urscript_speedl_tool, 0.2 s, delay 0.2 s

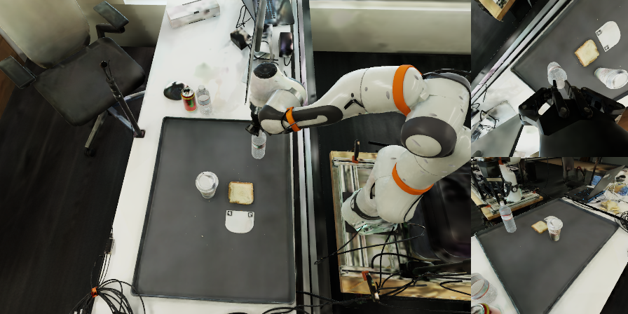R 87 1035 632, 2 100 0, -70 1 -71, 26. Camera 1272, -1 89 45, 100 1 0

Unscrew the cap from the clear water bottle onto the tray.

speedl(in_tool([0.039, 0.106, 0.039, 0.01, 0.01, 0.89]), a=5)
rq_move(211)
